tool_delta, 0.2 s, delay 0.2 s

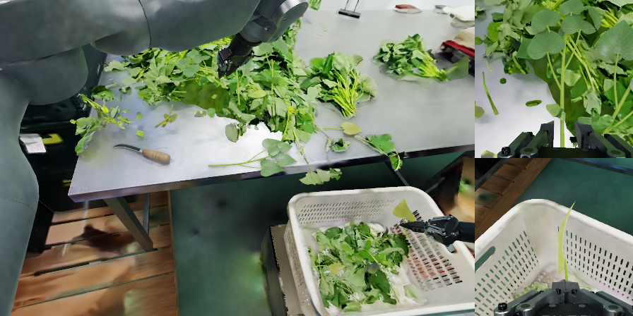R 535 621 268, -49 76 42, 75 11 66, 1. L -13 362 587, -30 85 43, 82 0 57, 24. Camera 556, 5 78 62, 100 -7 0

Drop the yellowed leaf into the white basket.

R493504499500500500501 L500500500500500500501
